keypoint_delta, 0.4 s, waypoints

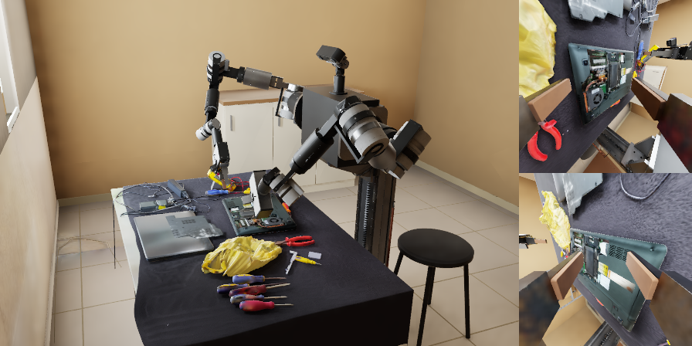R -143 736 1883, 19 71 -68, -22 71 67, 49. L -21 700 1572, -20 67 71, -18 -74 65, 72. Camera 837, 0 34 94, 100 0 0

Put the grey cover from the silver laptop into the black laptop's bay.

R384553403510489500513489487 L500500500501503497499496503
